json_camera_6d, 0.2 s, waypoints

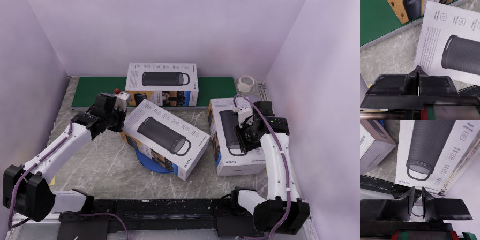R 256 110 863, -12 24 96, 93 -30 20, 23. L -246 18 921, 20 -11 97, 94 32 -15, 0. Camera 956, 5 -55 -83
{"right": {"position": [0.256, 0.110, 0.863], "rotation": [-0.339, -0.922, 0.185, 0.933, -0.303, 0.196], "gripper": 0.023}, "left": {"position": [-0.246, 0.018, 0.921], "rotation": [0.294, -0.941, -0.166, 0.936, 0.319, -0.151], "gripper": 0.000}}

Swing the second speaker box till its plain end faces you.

{"right": {"position": [0.197, 0.141, 0.833], "rotation": [-0.347, -0.929, 0.125, 0.921, -0.313, 0.230], "gripper": 0.016}, "left": {"position": [-0.241, -0.007, 0.965], "rotation": [0.297, -0.951, -0.079, 0.941, 0.306, -0.145], "gripper": 0.000}}
